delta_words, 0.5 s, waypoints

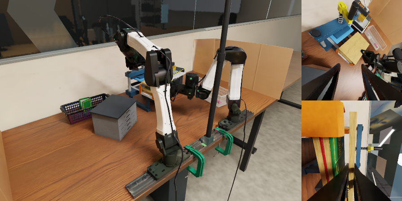R 75 451 1055, -81 0 59, 1 -100 1, 9. L -50 325 991, 34 71 61, 93 -36 -10, 50. Camera 646, 0 47 88, 100 1 0

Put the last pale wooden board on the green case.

R left 1 down 14 tipright 2 close 9 L right 0 tipaway 0 open 1
